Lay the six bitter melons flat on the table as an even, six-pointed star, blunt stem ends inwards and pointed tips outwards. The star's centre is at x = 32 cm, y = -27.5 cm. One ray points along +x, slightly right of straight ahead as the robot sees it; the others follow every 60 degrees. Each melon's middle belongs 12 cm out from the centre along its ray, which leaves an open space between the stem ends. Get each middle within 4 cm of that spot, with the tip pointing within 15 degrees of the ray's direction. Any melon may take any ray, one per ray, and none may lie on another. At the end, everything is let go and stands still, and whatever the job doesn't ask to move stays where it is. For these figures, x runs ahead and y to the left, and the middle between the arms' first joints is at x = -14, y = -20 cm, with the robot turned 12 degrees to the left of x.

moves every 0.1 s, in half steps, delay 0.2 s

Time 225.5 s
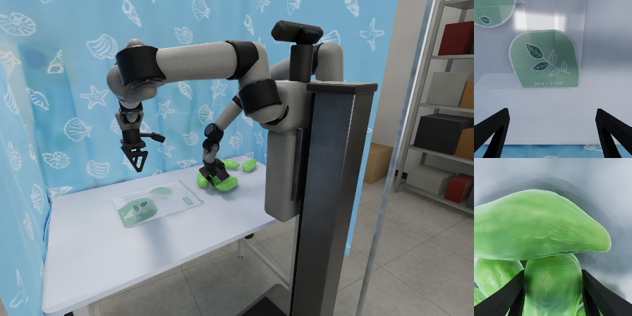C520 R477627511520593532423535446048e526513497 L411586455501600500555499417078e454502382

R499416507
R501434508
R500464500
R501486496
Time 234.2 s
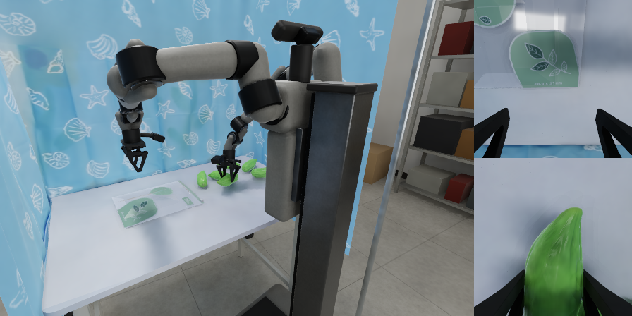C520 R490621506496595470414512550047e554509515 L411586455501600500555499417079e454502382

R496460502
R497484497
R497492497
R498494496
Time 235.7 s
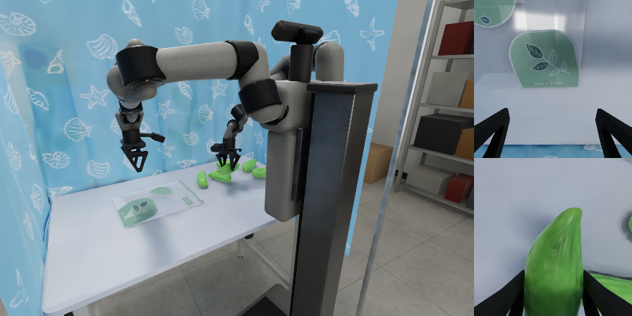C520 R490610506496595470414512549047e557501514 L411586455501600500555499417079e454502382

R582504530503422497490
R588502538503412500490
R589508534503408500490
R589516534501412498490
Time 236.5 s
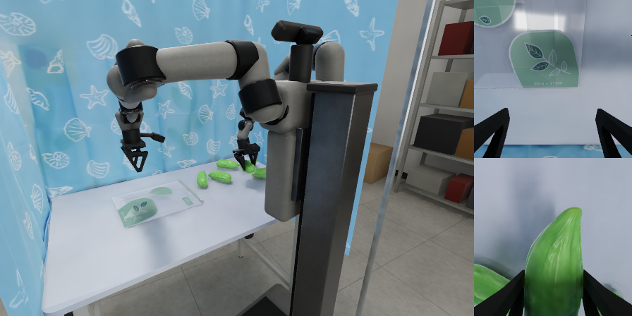C520 R515611514522596481412511454047e561500514 L411586455501600500555499417079e454502382

R507562495498494499490
R504558495
R503544497
R503532500
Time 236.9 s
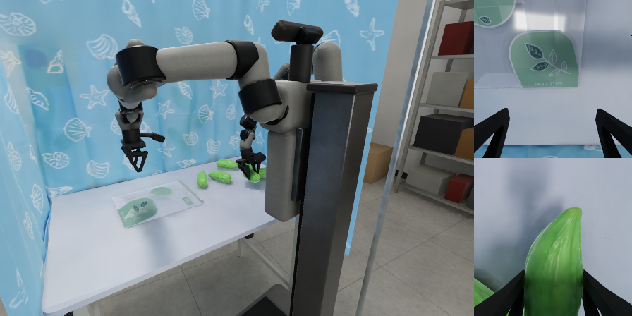C520 R519624514525595483420511441047e558508515 L411586455501600500555499417079e454502382

R500516500500500500530
R500508503501500498530
R500504503501498498527
R502504501500498500508
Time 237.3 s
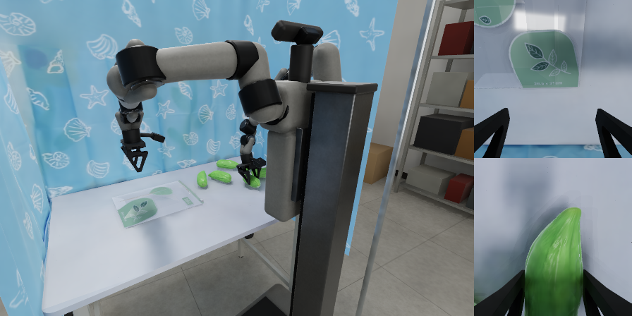C520 R520628514526595483420511441049e556512516 L411586455501600500555499417079e454502382

R503504500
R503502500
hold
hold
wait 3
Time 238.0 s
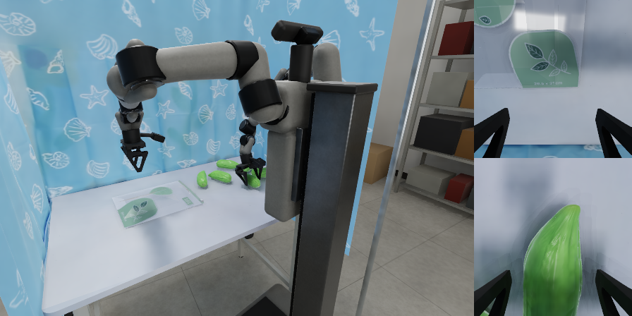C520 R519629514525595483420511441075e556512516 L411586455501600500555499417079e454502382

R502488501
R502474501
R500450503
R500432497
R488430505506496502500
R474434512512492508500
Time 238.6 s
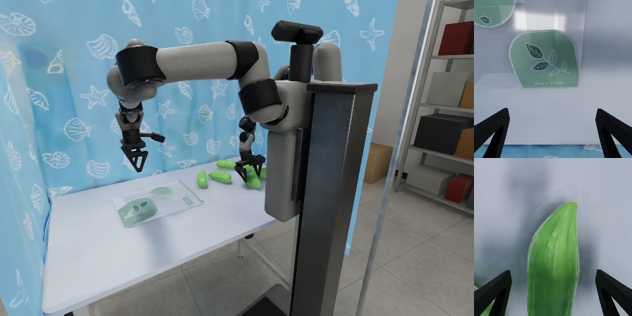C520 R519623515525595484420511440075e556508515 L411586455501600500555499417079e454502382

R438456521523482517500
R406474530532476524500
R380488530535470533500
R372494518534466537500
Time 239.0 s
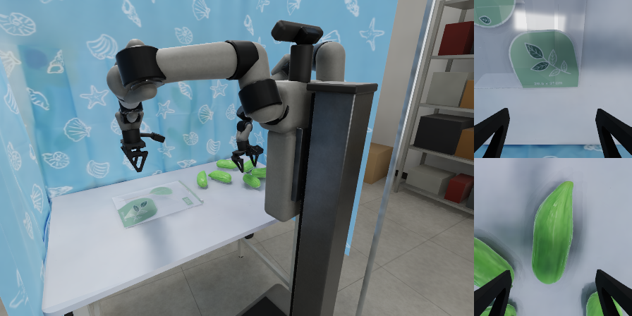C520 R512613519519598497425513436075e557500512 L411586455501600500555499417079e454502382

R388496521528470535500
R403496515521474531500
R435496508513484522500
R463498500507492511500
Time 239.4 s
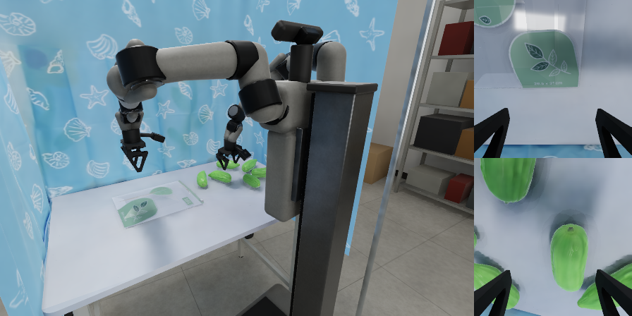C520 R489612526494597522437513423075e551499510 L411586455501600500555499417079e454502382

R484498500
R490498499
R494498500
R494498500
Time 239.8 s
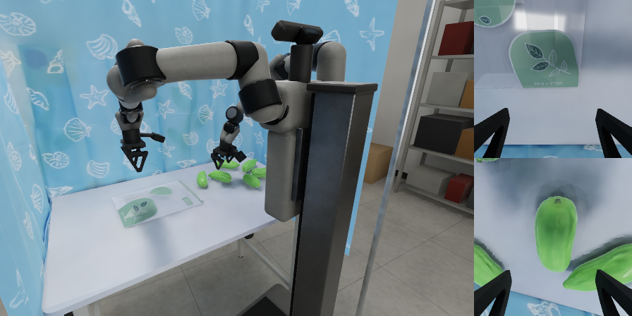C520 R483612526486596526441513420075e549500510 L411586455501600500555499417079e454502382

R496498499
R494498498
R496498499
R496498499
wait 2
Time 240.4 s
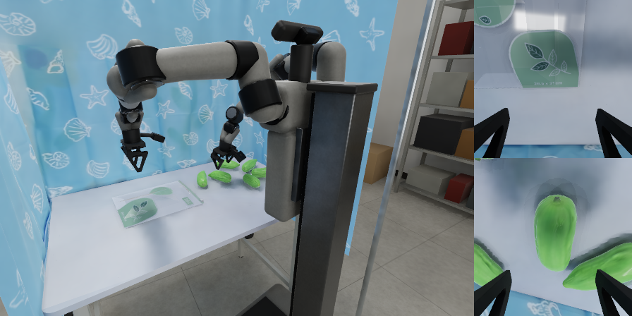C520 R483612526486596526441513420075e549500510 L411586455501600500555499417079e454502382

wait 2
R497514503499502502505
R494528508499502502505
R492550512
R490564512
R491566511
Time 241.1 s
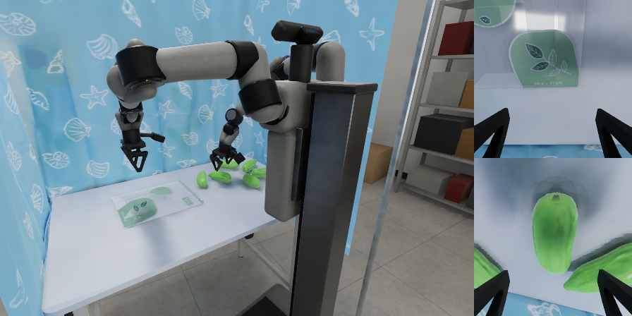C520 R482615528485595526440512421079e548503511 L411586455501600500555499417079e454502382

R494562508
R496544505
R499530502
R500514500500500500460
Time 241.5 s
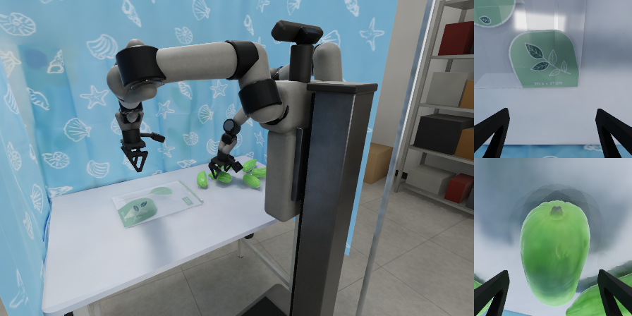C520 R480626531485595526440512421079e544512511 L411586455501600500555499417079e454502382

R502504501500500500460
R504502501500500500460
R504502501500500500460
R504502501501500498460
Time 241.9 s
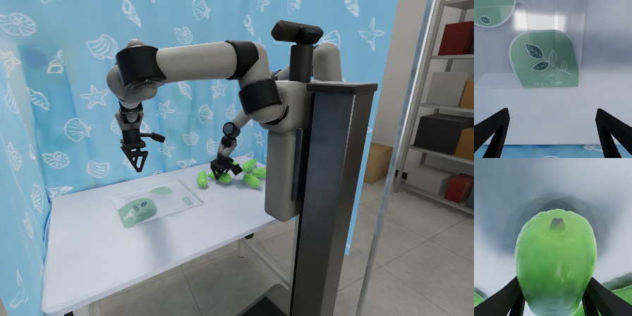C520 R479629531485596525440511421046e542515511 L411586455501600500555499417079e454502382

R504502501500500497460
R504480501
R503458503
R502426504
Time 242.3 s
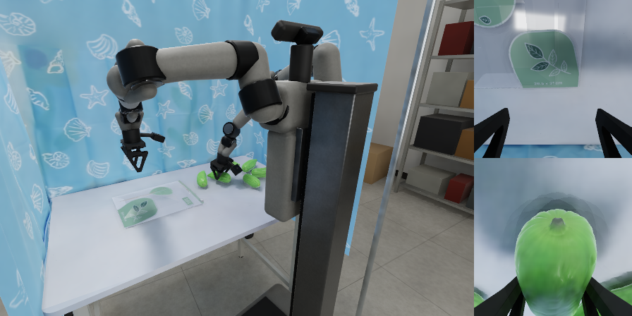C520 R479629531484595525440511421046e542515511 L411586455501600500555499417079e454502382

R505408507
R503416505
R500432506
R503464503
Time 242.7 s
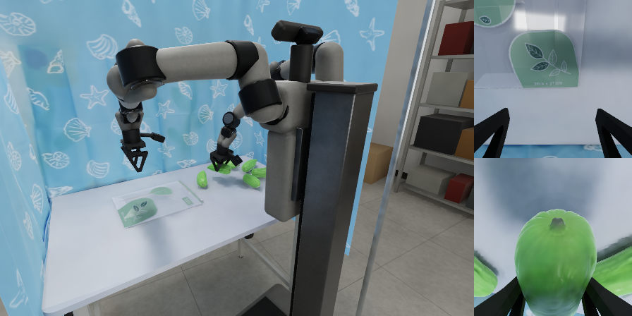C520 R479616531484595525440511421046e545506510 L411586455501600500555499417079e454502382

R506488500
R503498497
R504500495
R503500497
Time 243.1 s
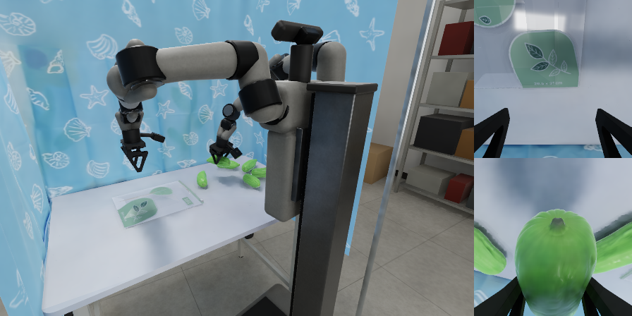C520 R478609532484595526439512421046e546500509 L411586455501600500555499417079e454502382

R503500497
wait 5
R500500503500494500490
R501500508500490500490
R494500529502470501490
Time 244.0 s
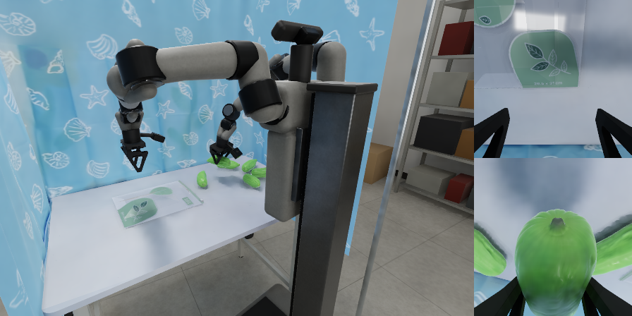C520 R479609532485595526440512421046e546500509 L411586455501600500555499417079e454502382

R492504546502454501490
R494518563503444500490
R496534554500436497490
R496548536500450497490
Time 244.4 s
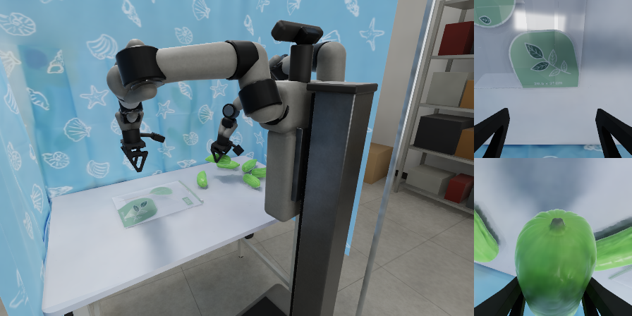C520 R477609536479595522456511411046e546501509 L411586455501600500555499417079e454502382

R495552522498468499490
R492556504499482502490
R496556499500492500490
R498554496
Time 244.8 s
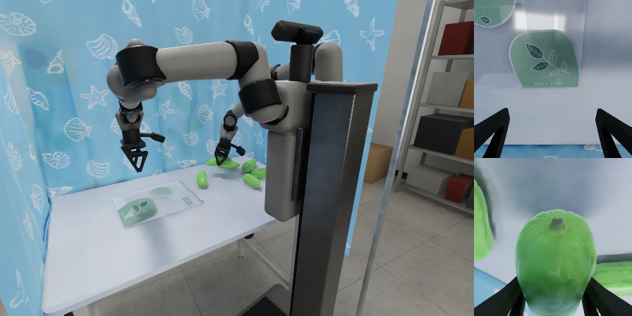C520 R477617545474596513489511401046e540511509 L411586455501600500555499417079e454502382

R497548500
R497534497e499532504
R497524497e503522505
R497510500502500501530
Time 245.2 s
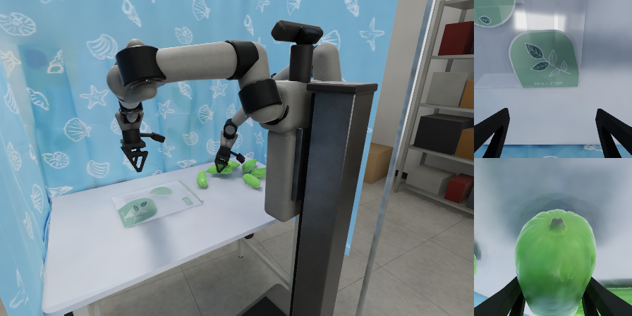C520 R477627545474596513491511401046e538519508 L411586455501600500555499417079e454502382

R506506505501500498530
R503500505500500500527
R502500501500500500508
hold
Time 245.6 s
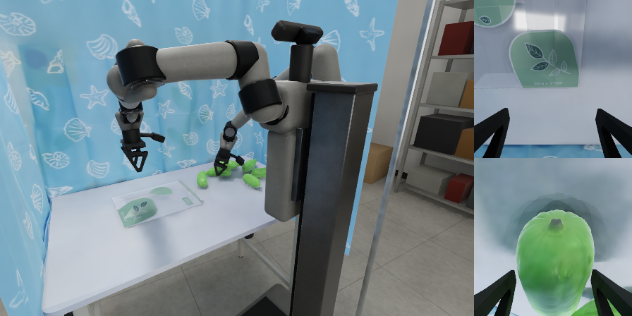C520 R476629545473595513491511401070e538521509 L411586455501600500555499417079e454502382

hold
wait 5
R500488500
R500476500
R499454502
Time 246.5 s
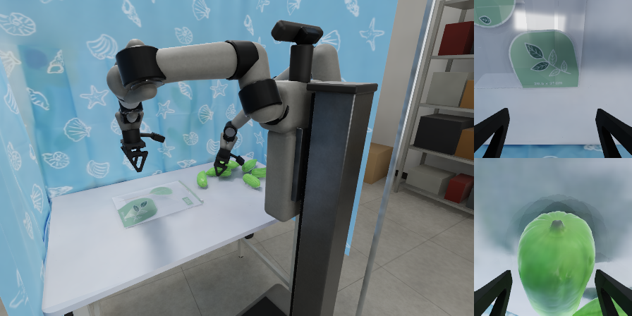C520 R477629545473595513491511401074e539521509 L411586455501600500555499417079e454502382

R500438503
R508432515503506500500
R519434527506510500500
R540450555510522498500
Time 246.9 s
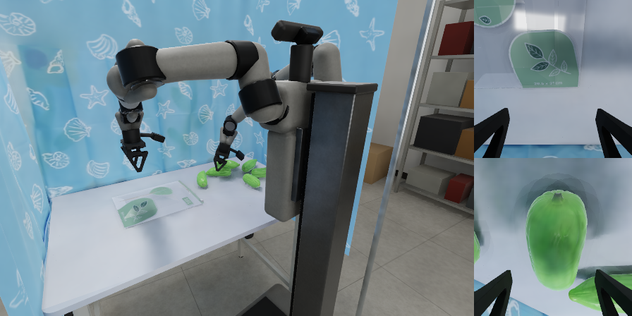C520 R476620545473595513491511401074e541515510 L411586455501600500555499417079e454502382

R554466572514530496500
R560484577514532496500
R555494565513530498500
R536498541508520496500
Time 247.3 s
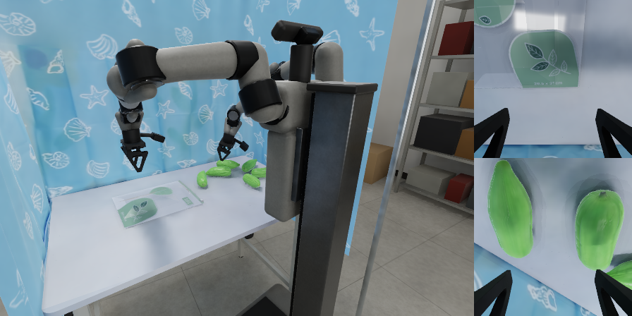C520 R482611554476594522479517404074e545507511 L411586455501600500555499417079e454502382

R522500524504512498500
R506502505
hold
hold
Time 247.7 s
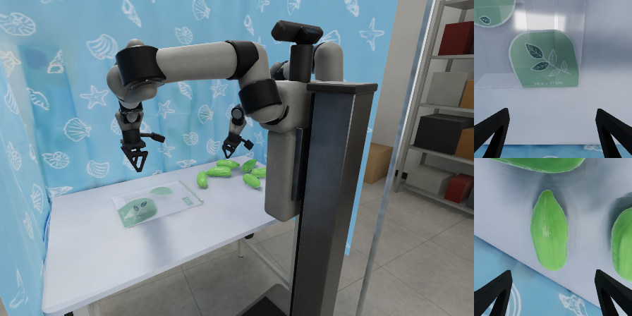C520 R490610563482593531466523409074e548507512 L411586455501600500555499417079e454502382

hold
hold
R498516509
R496530515
R494554519
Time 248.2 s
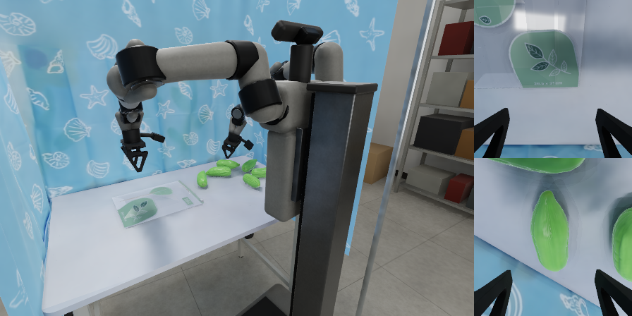C520 R490611564482593531465523409074e548508512 L411586455501600500555499417079e454502382

R481568513
R477570509
R479564506
R482544500
